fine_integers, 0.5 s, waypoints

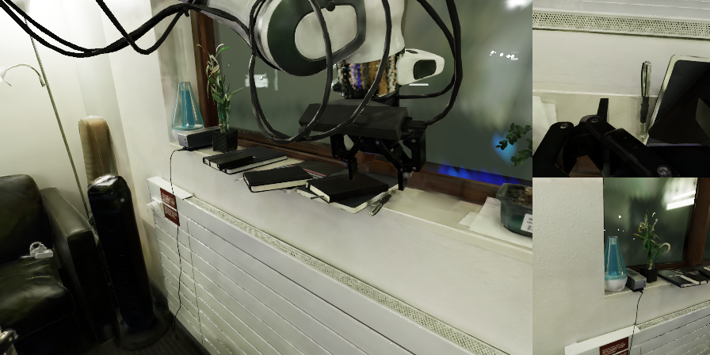R 659 -314 69, 34 -2 -94, -1 100 -3, 80. Camera 189 -489 250, 69 64 -34, 68 -74 -2
65944,-31417,6871,-208,27994,-372,8017

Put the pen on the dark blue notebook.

67711,-32029,6529,-560,27889,124,8022
